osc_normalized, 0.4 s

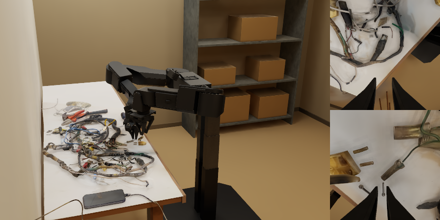R 424 11 17, 0 1 -100, 85 -53 0, 13. L 443 284 163, 0 -1 -100, -82 -57 1, 25. Base. Camera 795 1706 798, -28 -90 -34, -95 30 0

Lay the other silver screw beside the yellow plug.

[-0.030, -0.016, 0.053, -0.037, 0.046, -0.008, 0.70, 0.000, 0.000, 0.000, 0.000, 0.000, 0.000, 0.49, 0.000, 0.000, 0.000]
